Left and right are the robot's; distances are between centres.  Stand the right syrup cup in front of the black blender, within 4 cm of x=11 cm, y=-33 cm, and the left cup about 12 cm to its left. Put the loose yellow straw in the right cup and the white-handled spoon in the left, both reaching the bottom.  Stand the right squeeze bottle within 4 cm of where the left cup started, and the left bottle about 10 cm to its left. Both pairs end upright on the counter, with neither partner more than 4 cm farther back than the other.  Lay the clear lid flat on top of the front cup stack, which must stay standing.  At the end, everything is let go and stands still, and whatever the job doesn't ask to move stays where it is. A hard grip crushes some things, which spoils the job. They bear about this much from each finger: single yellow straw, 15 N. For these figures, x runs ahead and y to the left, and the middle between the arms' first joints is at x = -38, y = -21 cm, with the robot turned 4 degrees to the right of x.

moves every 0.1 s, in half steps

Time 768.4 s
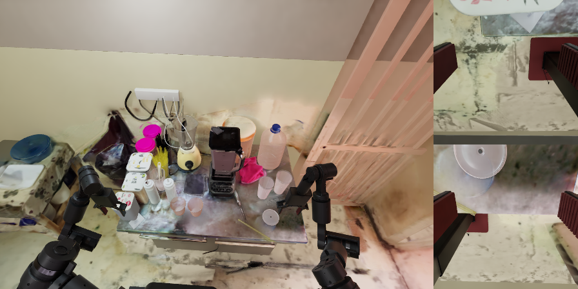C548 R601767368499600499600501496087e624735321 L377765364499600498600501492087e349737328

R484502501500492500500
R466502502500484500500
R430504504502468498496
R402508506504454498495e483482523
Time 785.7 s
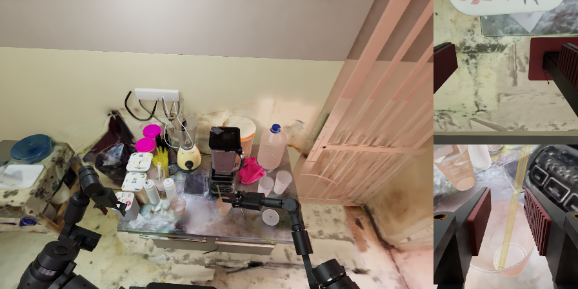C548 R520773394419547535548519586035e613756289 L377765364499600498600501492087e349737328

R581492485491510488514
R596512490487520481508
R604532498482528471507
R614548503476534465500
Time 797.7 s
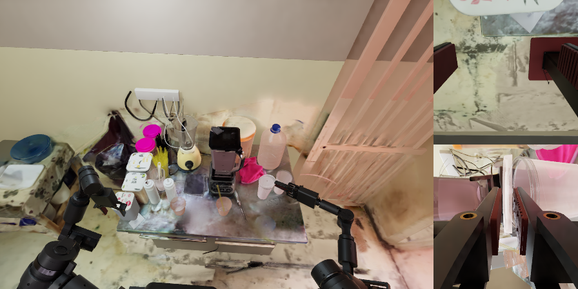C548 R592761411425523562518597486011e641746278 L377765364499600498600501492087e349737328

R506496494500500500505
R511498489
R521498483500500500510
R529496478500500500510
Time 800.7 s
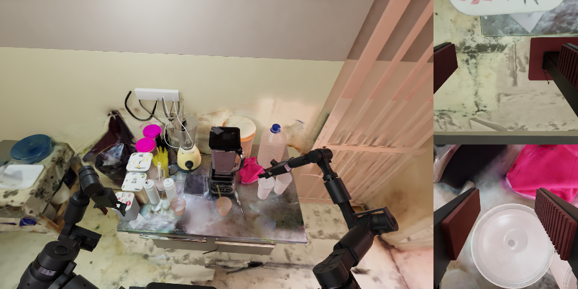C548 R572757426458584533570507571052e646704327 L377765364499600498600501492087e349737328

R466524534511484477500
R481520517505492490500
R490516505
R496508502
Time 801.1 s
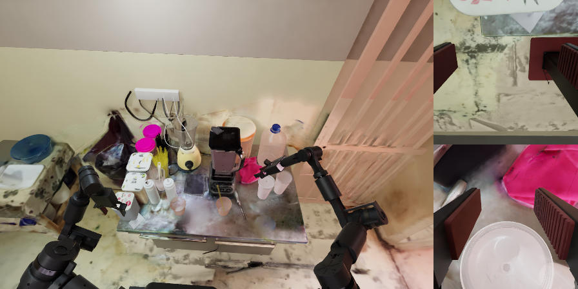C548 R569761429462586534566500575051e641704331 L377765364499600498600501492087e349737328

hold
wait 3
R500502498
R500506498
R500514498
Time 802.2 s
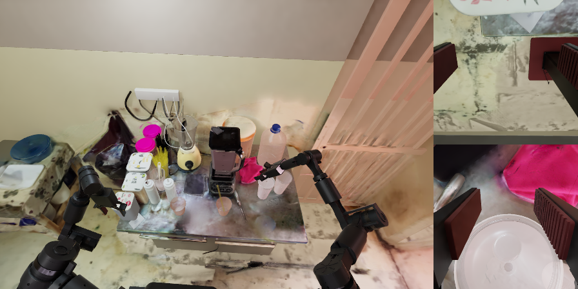C548 R570766427462586533566500575051e642706329 L377765364499600498600501492087e349737328

R512504491
R512502491
R510500491
R506500494
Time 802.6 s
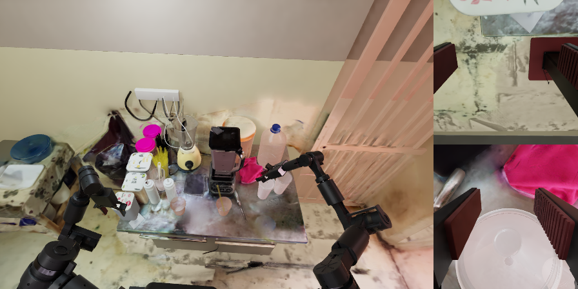C548 R571766426462586533566500575051e644706328 L377765364499600498600501492087e349737328

R504500496
R502494500
R498488502
R498476502
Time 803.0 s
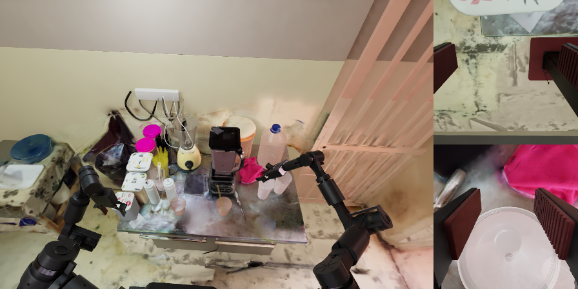C548 R571765426462586534566500575051e644706328 L377765364499600498600501492087e349737328

R500464502502498502500
R521460487511494511507
R544464471515492521507
R575476452520492529516
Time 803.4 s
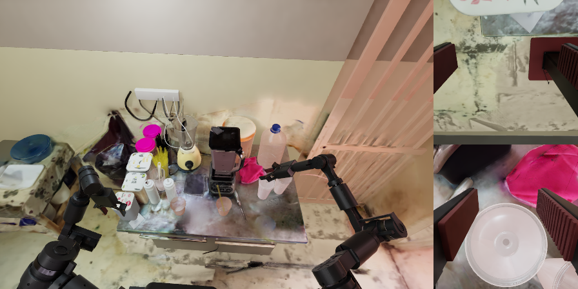C548 R575757423453580537563500578055e653704321 L377765364499600498600501492087e349737328

R595482442524490535513
R602492432524490537519e535600352
R602490432522492541512e497614372
R583506445518496535514
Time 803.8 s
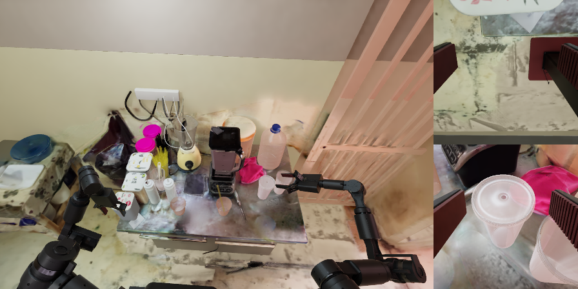C548 R593752411431557545553497585075e662720293 L377765364499600498600501492087e349737328

R566522458514496529509
R541528474509498518507
R521528487503502510500
R506516494
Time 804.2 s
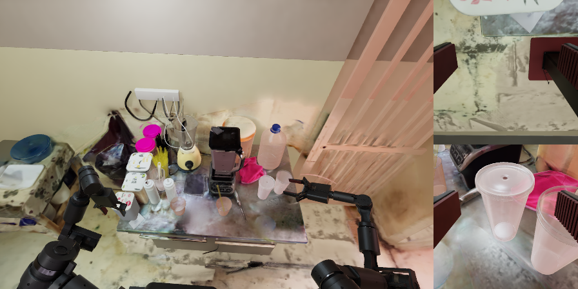C548 R603757405423543548552498585083e658730284 L377765364499600498600501492087e349737328

R502506498
hold
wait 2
L512500503500508500500
L524500505502518500500
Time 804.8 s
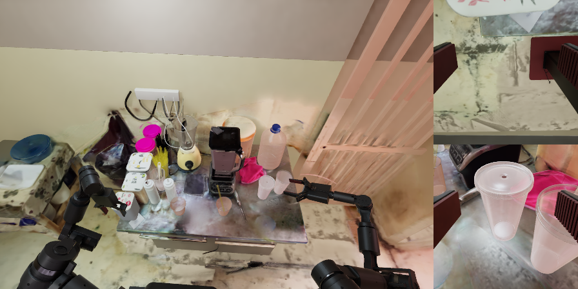C548 R603757405423543548552498585083e658730284 L378765364499600498599501488087e349736329

L551498511504536502495e487474521
L573498516504550504495e490462533
L579498517506558506492
L585496519508560504500
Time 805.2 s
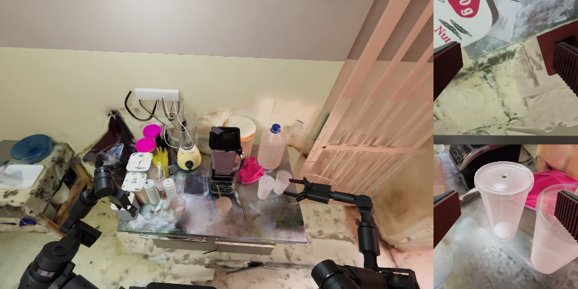C548 R603757405423543548552498585083e658730284 L393764367497600503587504452079e350731335

L591498521506562502495
L593498521506560504500e532468542
L591506519506560504495e532470536
L589512521506562504500
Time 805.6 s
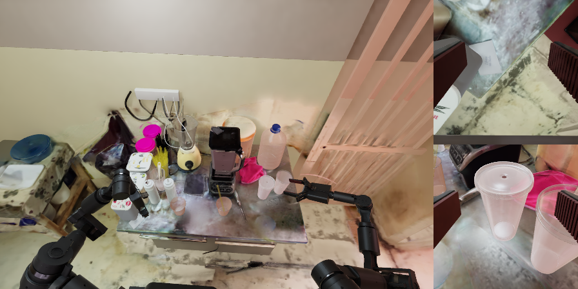C548 R603757405423543548552498585083e658730284 L413765371498600508555508417073e358726343

L591524521506560504494
L591532519508560504500
L591536517506560504494
L591536519506558502500
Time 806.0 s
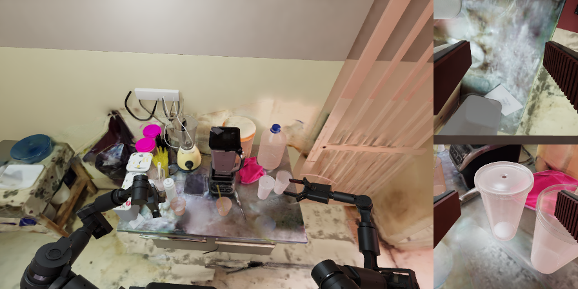C548 R603757405423543548552498585083e658730284 L432772375501599514512514402066e366724346

L585534519506556502495
L581532515506554504500
L559522511504536502500
L537514508502522500500
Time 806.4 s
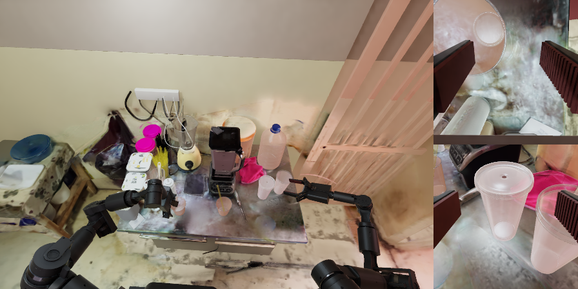C548 R603757405423543548552498585083e658730284 L446777377505599517480517404061e372722348

L516506505500510502500
L504502502
hold
hold
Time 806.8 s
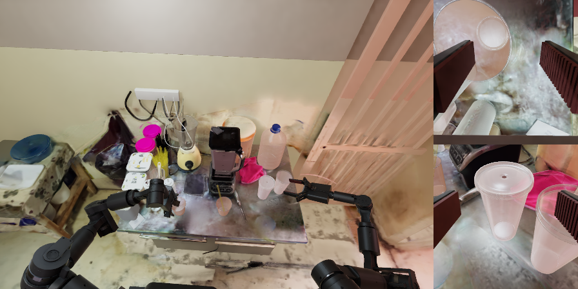C548 R603757405423543548552498585083e658730284 L448778379505598517476517405061e373722349

hold
L500506498
L500512498502502498500
L500526500502502498489
L498536502500500500489
L498540502500500500479
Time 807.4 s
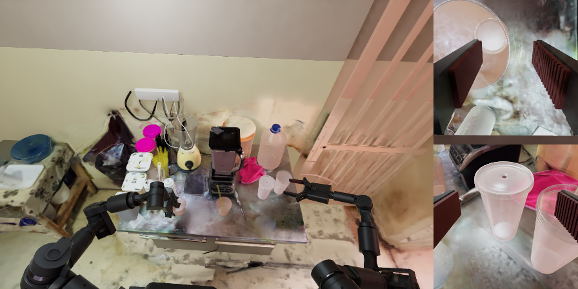C548 R603757405423543548552498585083e658730284 L449783379506598518475519405046e372724347

L500542504500500500488
L500532504500500500487
L500518502
L500508500
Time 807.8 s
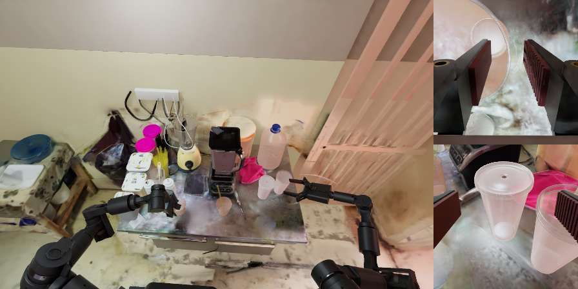C548 R603757405423543548552498585083e658730284 L449788380506598518475519405031e370726346

hold
hold
hold
L500500500500500500475
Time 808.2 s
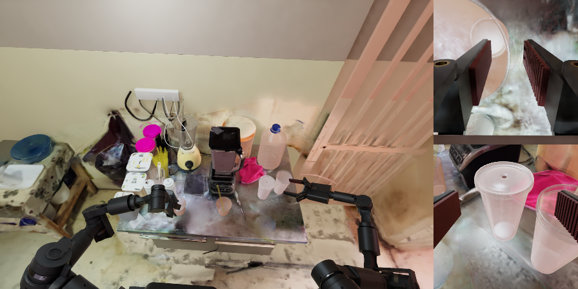C548 R603757405423543548552498585083e658730284 L449788380506598518475519405026e370726346

L500500500500500500475
L498500500500500500486
L500500500500500500505
hold
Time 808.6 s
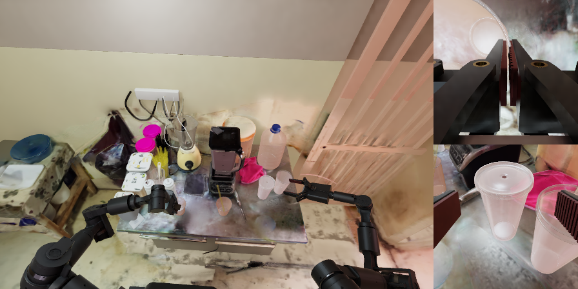C548 R603757405423543548552498585083e658730284 L449789380506598518475519405002e370726346

hold
L500492500
L500482500
L508468502
L516456501
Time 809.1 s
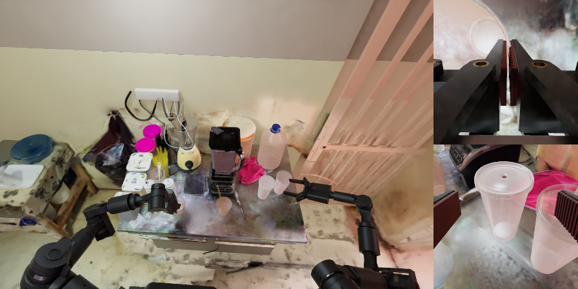C548 R603757405423543548552498585083e658730284 L449785380505598518475519405002e373724347

L550464501
L576478502
L598488498
L610496498
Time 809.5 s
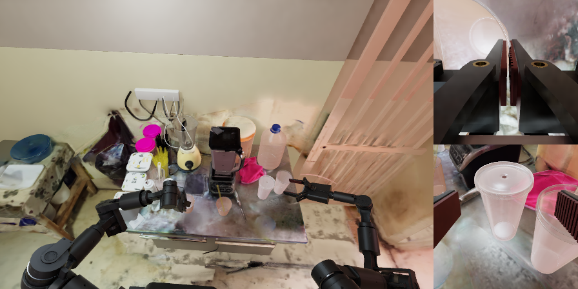C548 R603757405423543548552498585083e658730284 L465781380505598518476518405002e387721350

L610498498
L604498498
L576496498
L550498497
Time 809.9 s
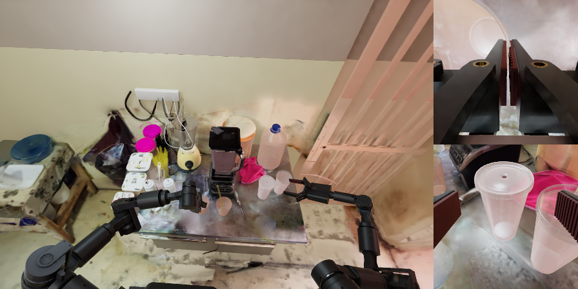C548 R603757405423543548552498585083e658730284 L483781379506598517475518405002e403717350

L522500499
L506498502
hold
hold
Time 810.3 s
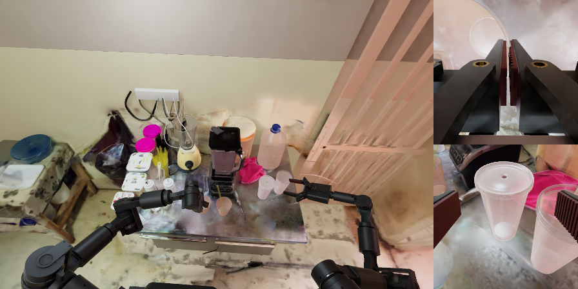C548 R603757405423543548552498585083e658730284 L485781379505598518475518405002e405716350

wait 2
L500514500
L500528500
L498538500
L498544500
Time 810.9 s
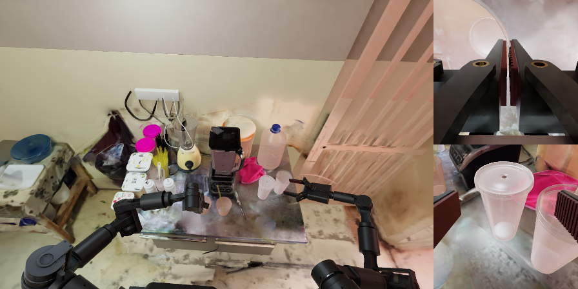C548 R603757405423543548552498585083e658730284 L485784380506598518475519405002e405717349

L498532498498500502532
L500516498498500502532
L500506500500500500523
L500502500500500500505
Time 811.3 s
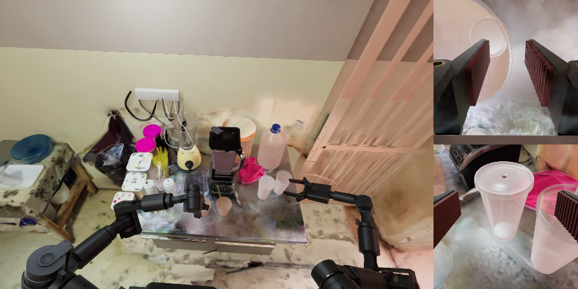C548 R603757405423543548552498585083e658730284 L485789380505598517475518405034e405719348

hold
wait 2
L500488498
L500474496
L496452492500500498505
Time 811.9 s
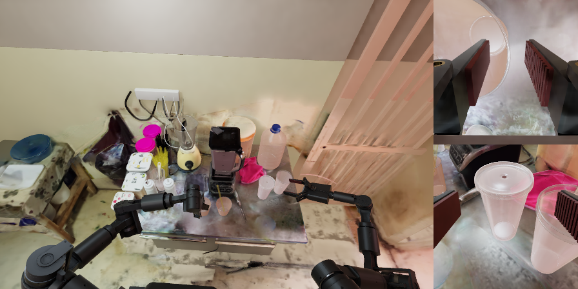C548 R603757405423543548552498585083e658730284 L484786379505598517475518405034e405718349

L494430492500500498505
L475428511498496496512
L460430528496492494509
L437440550492488492516
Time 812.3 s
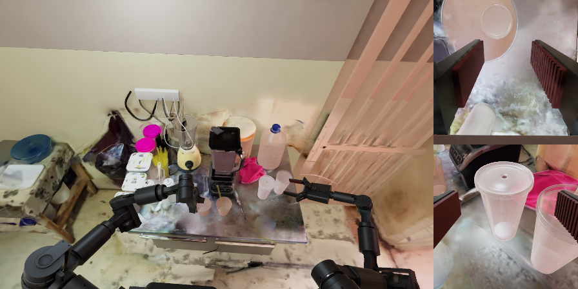C548 R603757405423543548552498585083e658730284 L478772382507599515479516404046e400713352

L422448569489486491512
L412452573487484491518
L410452573487482491512
L410452575489482489518
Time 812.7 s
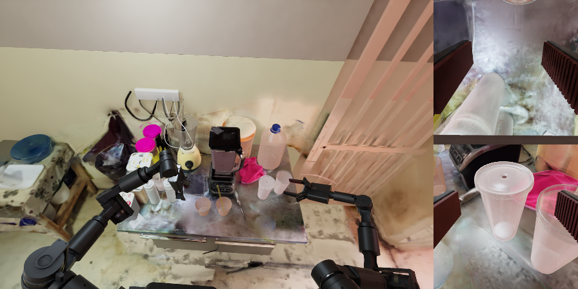C548 R603757405423543548552498585083e658730284 L461762396513599507490508401066e387708357

L412452575489484489512
L410458567489486491515
L413462555492486492510
L432476536494490496508
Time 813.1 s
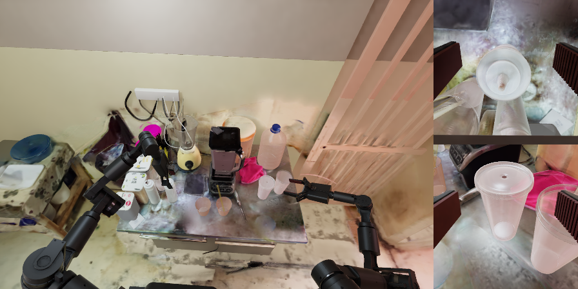C548 R603757405423543548552498585083e658730284 L445755408518598502498502400081e377703359

L455486519498494498500
L478494507
L492498502
hold
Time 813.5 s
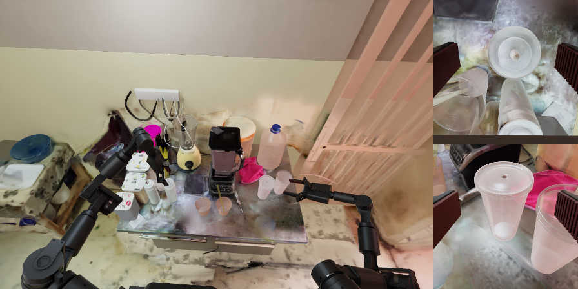C548 R603757405423543548552498585083e658730284 L439752411519598502501502400084e373702359

hold
L500504496
L500510494
L500522492498502500500
L498532492
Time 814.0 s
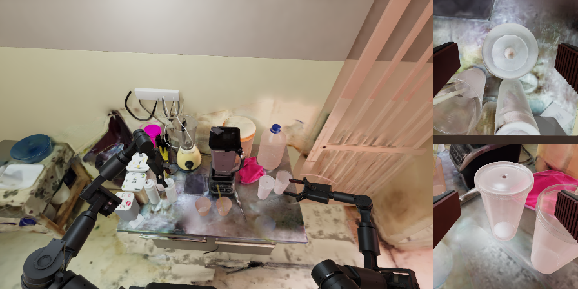C548 R603757405423543548552498585083e658730284 L438754410519598501501501400084e373703359

L498538494
L498540496
L500530498500500500496
L500520498
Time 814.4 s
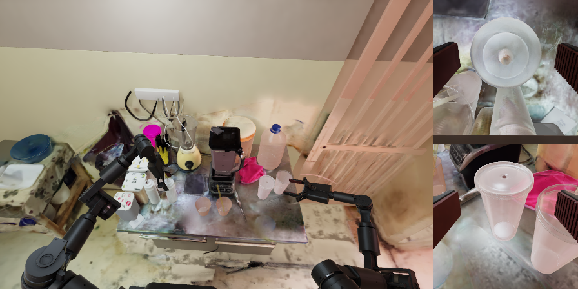C548 R603757405423543548552498585083e658730284 L438761409519598501501500400083e371707357

L500510498
hold
hold
hold
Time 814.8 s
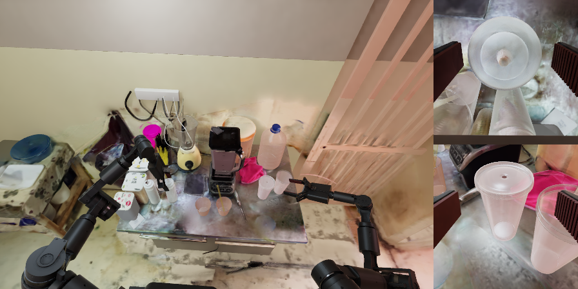C548 R603757405423543548552498585083e658730284 L438762409519598501500501400079e371708357

L500500500500500500460
L500500502500500500460
L500500500500500500460
L500498500500500500460
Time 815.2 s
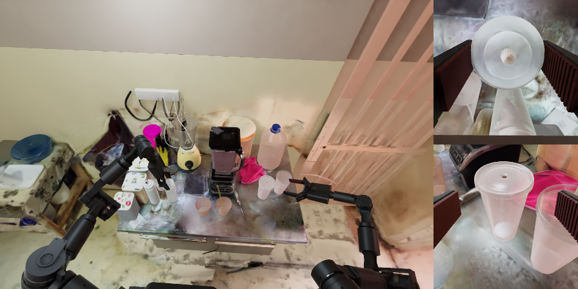C548 R603757405423543548552498585083e658730284 L438762409520598501500501400058e371708357

L500500500500500500460
L500500500500500500460
L500494500
L500486500
L507478490
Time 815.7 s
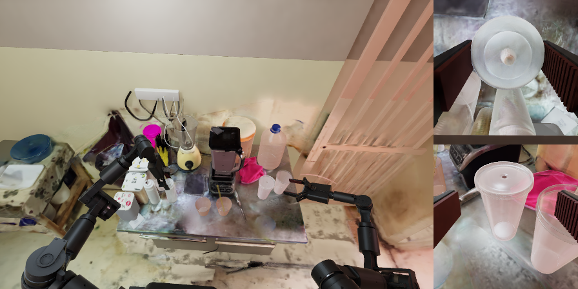C548 R603757405423543548552498585083e658730284 L438762408519598501501501400058e371708357

L517474477
L532480456
L544486437
L546494431
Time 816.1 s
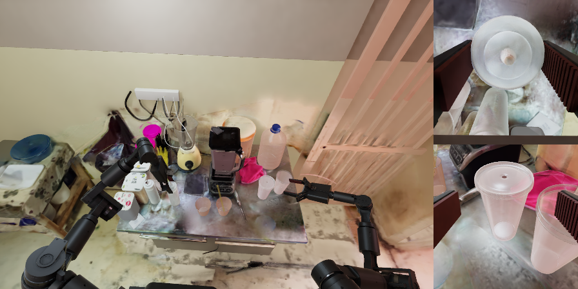C548 R603757405423543548552498585083e658730284 L444757400519598501501501400058e373708357

L546498433
L533500452
L522500469
L509500485
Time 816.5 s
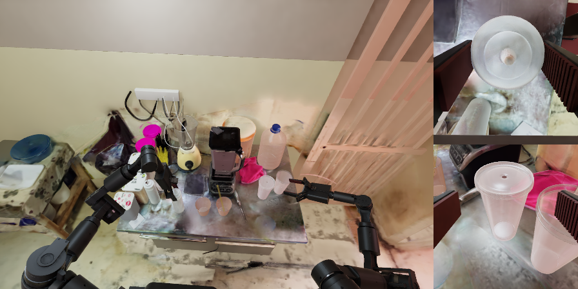C548 R603757405423543548552498585083e658730284 L452757389519598501500501400058e376711356

L504500496
hold
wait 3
L500510500
L500518500
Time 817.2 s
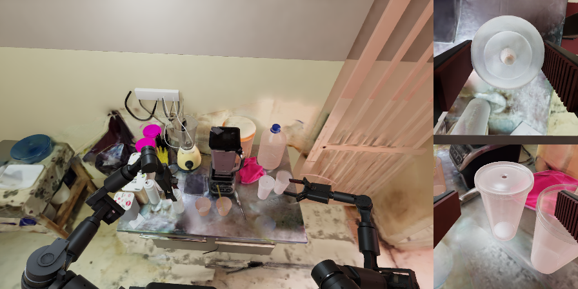C548 R603757405423543548552498585083e658730284 L452758389519598501500501400058e376712355

L498524500
L500528500
L500520498498500500523
L500510498498500500523
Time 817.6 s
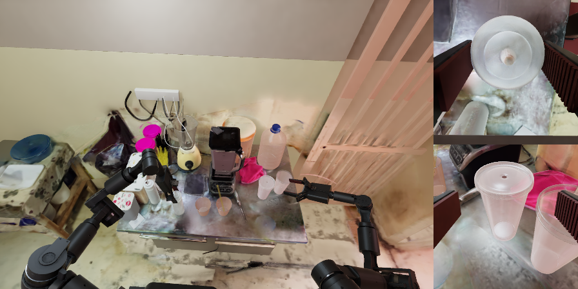C548 R603757405423543548552498585083e658730284 L451763389519598500501500400065e375714354

L500504500500500500521
L500502500500500500508
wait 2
L500488500
L500478500
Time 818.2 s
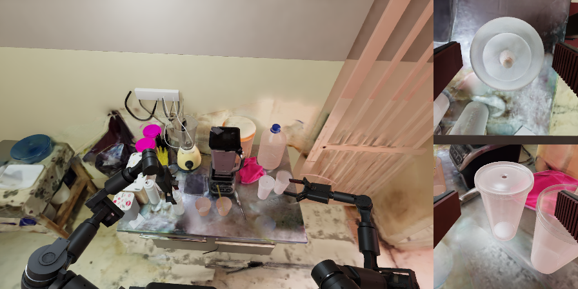C548 R603757405423543548552498585083e658730284 L451762389519598500500500400080e375714354

L488464505500500500505
L477450511502500500505
L443462527502500500505
L416478541
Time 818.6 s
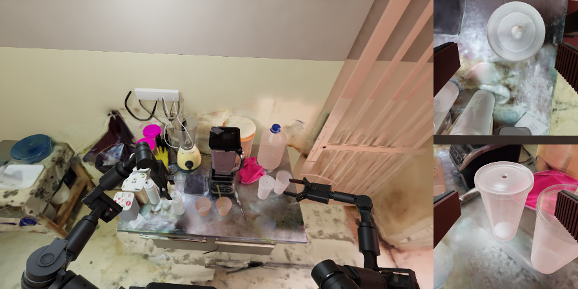C548 R603757405423543548552498585083e658730284 L444754393519598501499501400084e372710356

L395488548
L385494551
L387496551
L393496550
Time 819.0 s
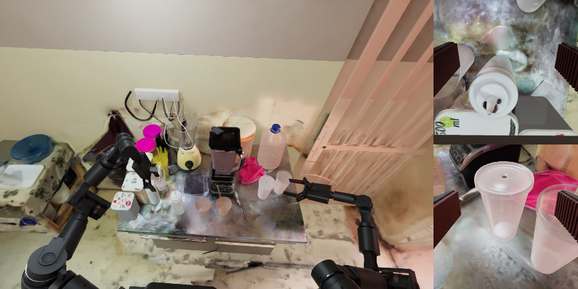C548 R603757405423543548552498585083e658730284 L424752402519598501499502400084e360707354

L422498535
L447498523
L477500511
L494500502
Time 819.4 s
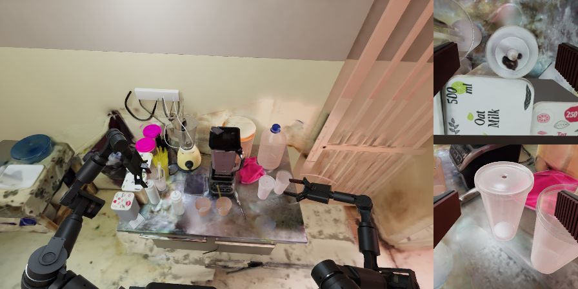C548 R603757405423543548552498585083e658730284 L412752407519598501500501400084e354705353

hold
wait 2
L498506498
L498512496
L498524494
